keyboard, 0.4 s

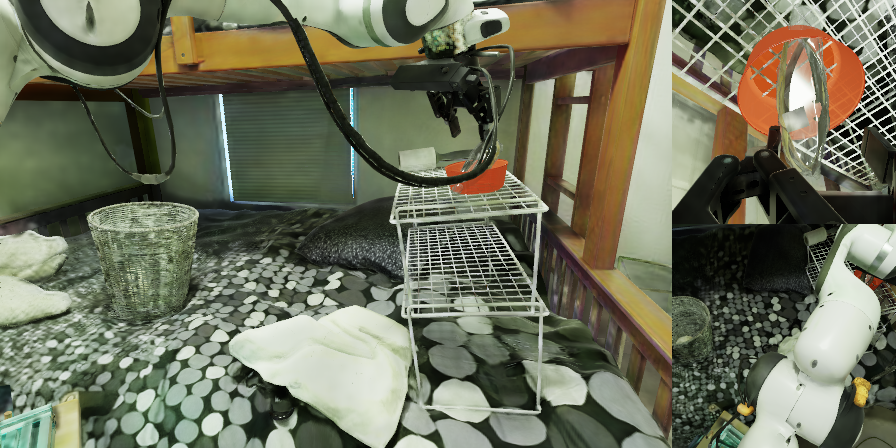R 256 63 749, 35 88 33, -58 -8 81, 63. Camera 544, -1 30 95, 100 4 0

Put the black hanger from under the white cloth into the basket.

> a104 r4 s5 k7 e1 j6 x17
